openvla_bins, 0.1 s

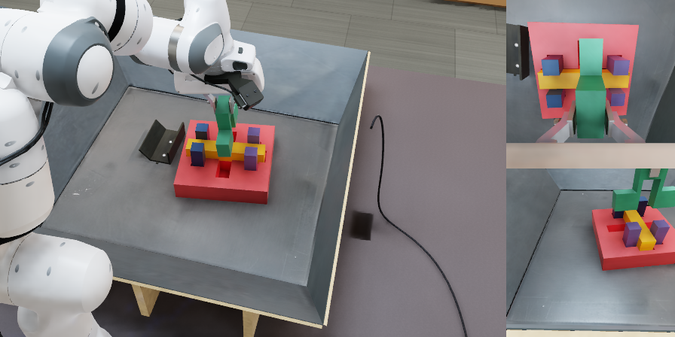R -69 -143 1295, 9 67 74, 99 1 -13, 31. Camera 1076, 0 -66 -75

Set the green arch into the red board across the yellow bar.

128 130 130 128 128 128 0
